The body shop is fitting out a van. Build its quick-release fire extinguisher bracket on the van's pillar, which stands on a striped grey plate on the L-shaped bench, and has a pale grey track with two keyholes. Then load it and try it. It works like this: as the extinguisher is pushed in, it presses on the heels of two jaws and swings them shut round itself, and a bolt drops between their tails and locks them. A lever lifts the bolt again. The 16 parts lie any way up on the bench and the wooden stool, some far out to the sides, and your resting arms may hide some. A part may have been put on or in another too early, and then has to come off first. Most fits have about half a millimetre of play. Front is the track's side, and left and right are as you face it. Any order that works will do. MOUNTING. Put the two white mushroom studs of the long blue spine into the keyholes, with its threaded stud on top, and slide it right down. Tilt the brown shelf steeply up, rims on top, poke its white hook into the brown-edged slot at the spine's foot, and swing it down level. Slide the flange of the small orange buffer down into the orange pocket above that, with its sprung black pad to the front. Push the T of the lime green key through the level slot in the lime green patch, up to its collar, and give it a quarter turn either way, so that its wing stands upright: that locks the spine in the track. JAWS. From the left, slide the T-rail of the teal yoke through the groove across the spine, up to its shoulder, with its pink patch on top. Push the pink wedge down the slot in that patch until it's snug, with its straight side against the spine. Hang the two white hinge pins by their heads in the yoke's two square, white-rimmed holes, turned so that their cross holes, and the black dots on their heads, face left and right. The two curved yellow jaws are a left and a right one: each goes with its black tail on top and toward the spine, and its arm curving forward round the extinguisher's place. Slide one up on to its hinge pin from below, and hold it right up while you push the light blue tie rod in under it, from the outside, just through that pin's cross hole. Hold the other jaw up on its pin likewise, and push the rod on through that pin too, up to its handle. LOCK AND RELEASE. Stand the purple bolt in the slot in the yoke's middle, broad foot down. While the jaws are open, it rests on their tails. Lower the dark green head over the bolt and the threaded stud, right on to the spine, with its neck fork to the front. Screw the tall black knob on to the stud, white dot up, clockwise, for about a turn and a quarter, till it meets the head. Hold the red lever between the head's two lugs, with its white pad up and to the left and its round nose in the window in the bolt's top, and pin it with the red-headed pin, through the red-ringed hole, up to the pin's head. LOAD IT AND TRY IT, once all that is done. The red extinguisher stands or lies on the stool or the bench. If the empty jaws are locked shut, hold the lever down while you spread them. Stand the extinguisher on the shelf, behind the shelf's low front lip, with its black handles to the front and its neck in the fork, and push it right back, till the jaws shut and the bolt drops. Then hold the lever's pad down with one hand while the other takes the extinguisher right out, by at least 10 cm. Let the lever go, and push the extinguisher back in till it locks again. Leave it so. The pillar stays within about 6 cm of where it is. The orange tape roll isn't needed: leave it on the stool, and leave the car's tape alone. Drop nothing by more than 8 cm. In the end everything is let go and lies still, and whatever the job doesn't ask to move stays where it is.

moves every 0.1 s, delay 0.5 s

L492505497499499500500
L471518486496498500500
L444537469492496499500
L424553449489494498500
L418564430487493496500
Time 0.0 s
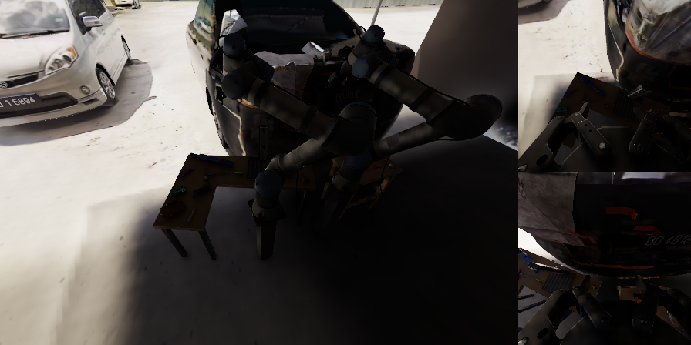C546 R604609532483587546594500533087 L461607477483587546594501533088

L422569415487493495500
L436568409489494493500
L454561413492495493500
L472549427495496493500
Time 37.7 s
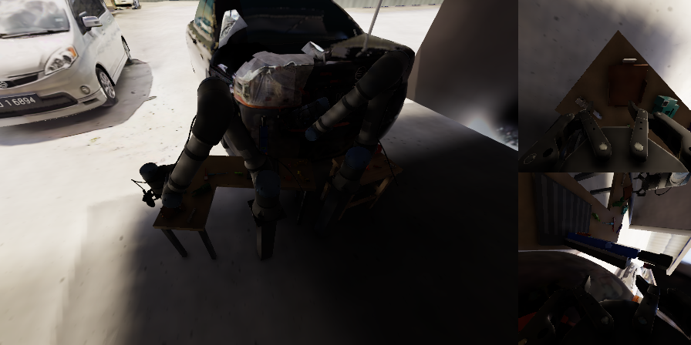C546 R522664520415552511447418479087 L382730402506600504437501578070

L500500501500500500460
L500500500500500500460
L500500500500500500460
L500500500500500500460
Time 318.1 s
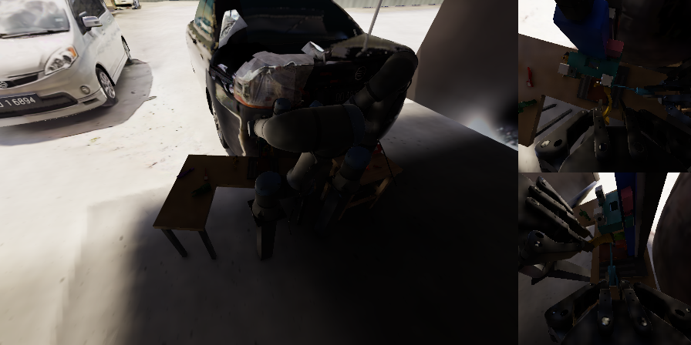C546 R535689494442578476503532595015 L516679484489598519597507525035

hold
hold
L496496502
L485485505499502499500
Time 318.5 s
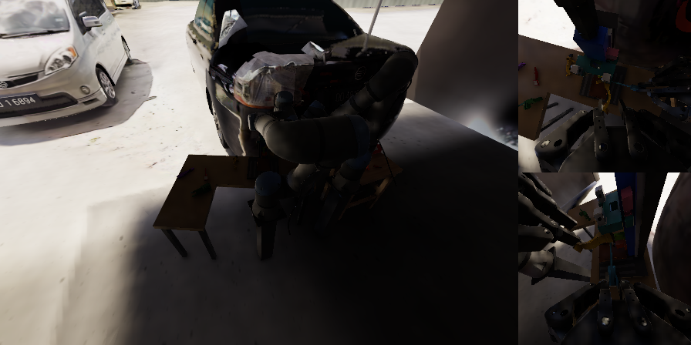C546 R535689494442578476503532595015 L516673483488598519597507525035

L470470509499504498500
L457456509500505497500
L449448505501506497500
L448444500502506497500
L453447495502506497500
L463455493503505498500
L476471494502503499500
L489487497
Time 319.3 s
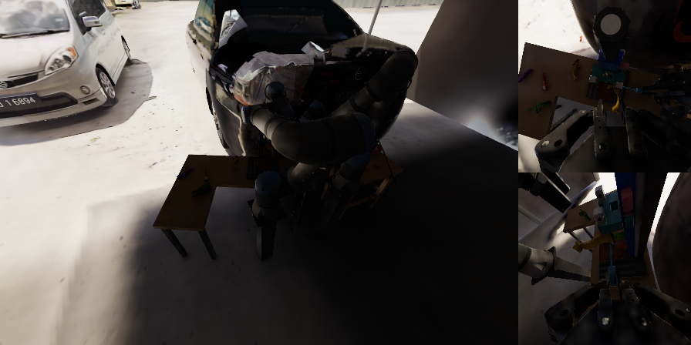C546 R535689494442578476503532595015 L505661485492598518598504520035

L498497499
hold
hold
hold
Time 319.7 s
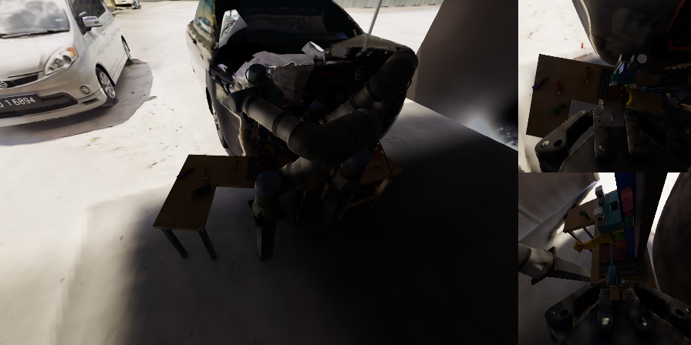C546 R535689494442578476503532595015 L489644484496598522599501513035

hold
L498503502
L492509508
L483519516501501500500
L474530523501502500500
L468541527501503500500
L463550529501502500500
L460559528502502499500
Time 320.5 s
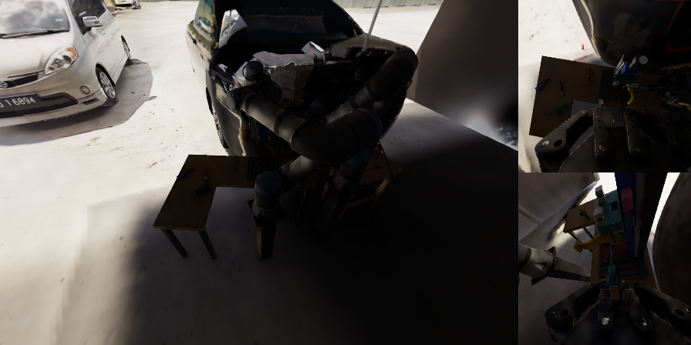C546 R535689494442578476503532595015 L487642483496597522599501513035

L458565526502502499500
L460570521502503500500
L462573515502503500500
L466574508503503500500
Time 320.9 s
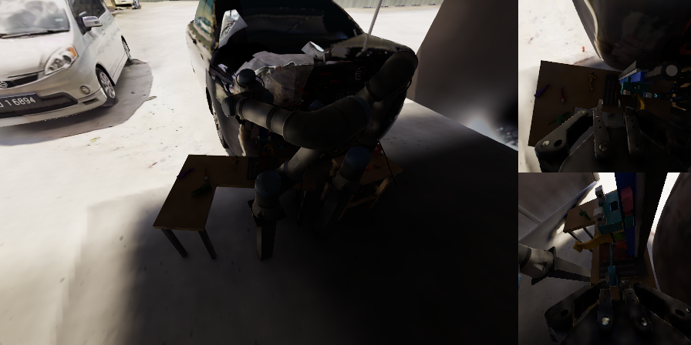C546 R535689494442578476503532595015 L478653492497597523599501510035

L471572503503503500500
L477568498503503501500
L482562495502503501500
L486555492502502500500
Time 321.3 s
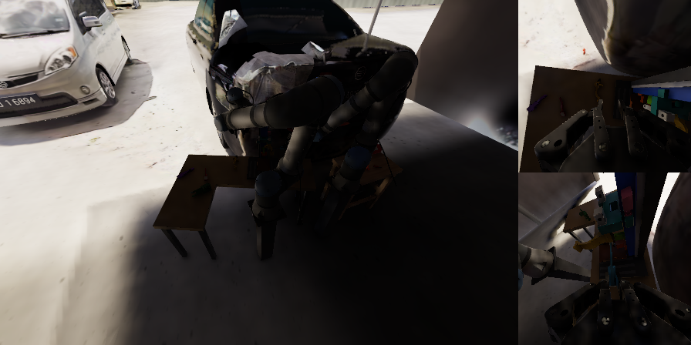C546 R535689494442578476503532595015 L463677501498597526600500507035

L491547491502502500500
L494538490
L497527492501502501500
L498516495
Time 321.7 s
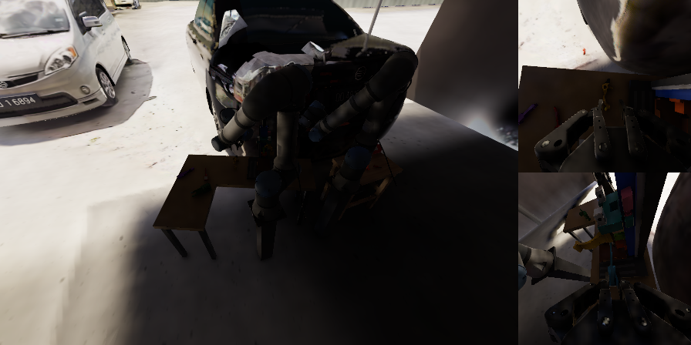C546 R535689494442578476503532595015 L453702502498595530600501504035

L500507498
L500503499
hold
hold
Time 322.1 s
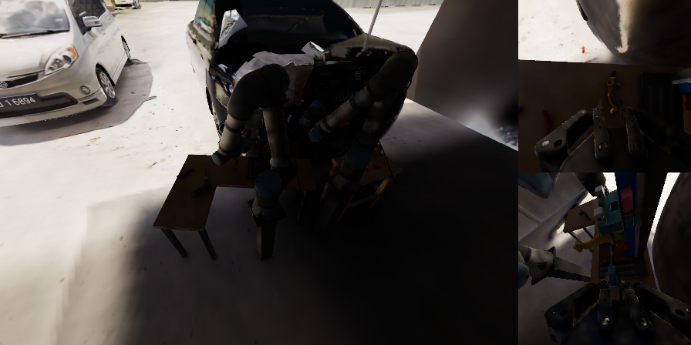C546 R535689494442578476503532595015 L450718499499595532600501501035

hold
hold
L499508503
L499526510
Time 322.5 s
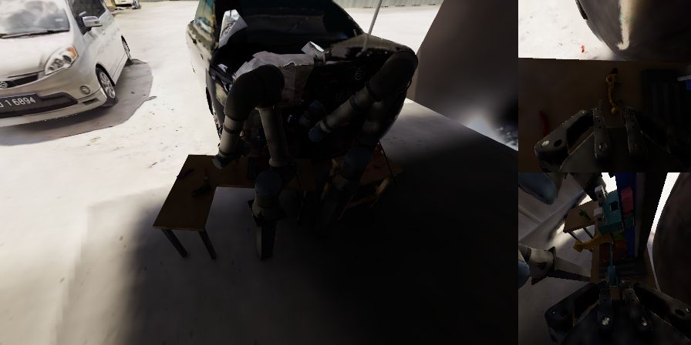C546 R535689494442578476503532595015 L450721498499595532600501500035

L500543516
L502541514
L501522507
L500505502
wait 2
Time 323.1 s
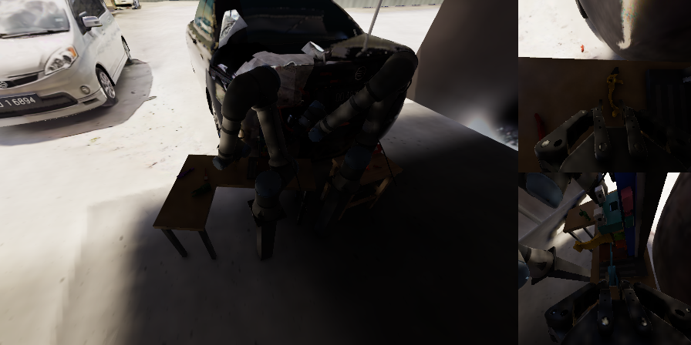C546 R535689494442578476503532595015 L450727500499595532600501500035

hold
L500500500500500499466
L500500500500500499466
L500500500500500500466
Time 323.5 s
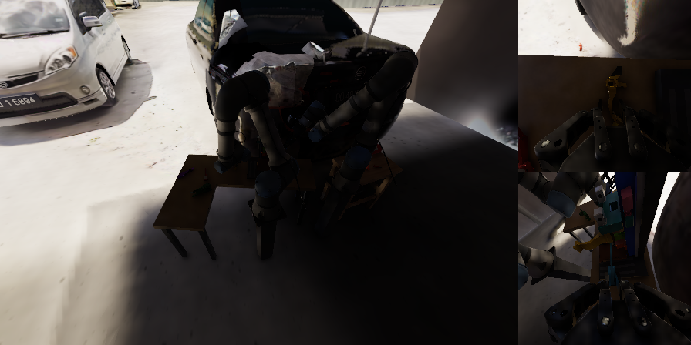C546 R535689494442578476503532595015 L450735502499595532600501500035

L500500500500500500482
L500500500500500500492
L501500500500500499492
L500500500500500500492
hold
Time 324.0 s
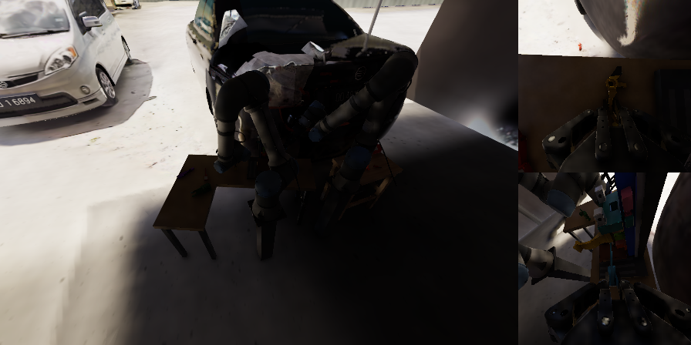C546 R535689494442578476503532595015 L450735502499595532600500500013

hold
hold
hold
L500488500
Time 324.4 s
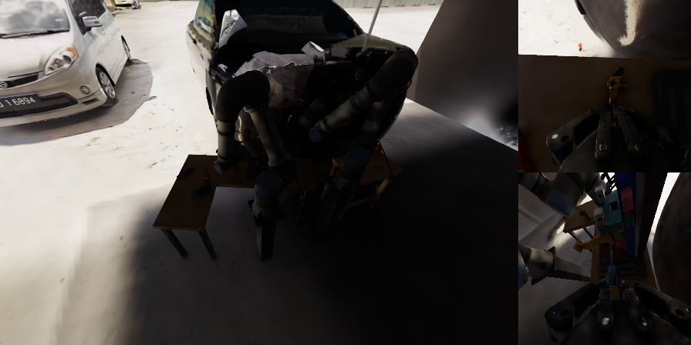C546 R535689494442578476503532595015 L450735502499595532600501500009

L500476500501499499492
L499466500
L500466500
L500478500
L499490501
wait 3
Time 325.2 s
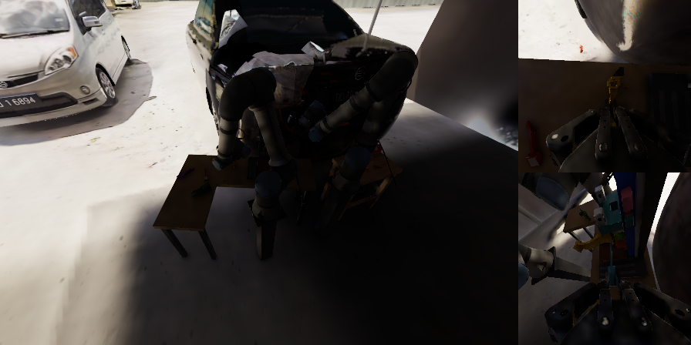C546 R535689494442578476503532595015 L450727502500594533600500501009

hold
L513482493499503500492
L527464485498505500492
L540451478498507500492
L542454476498506500492
L532469482498505500492
L521482488499503500492
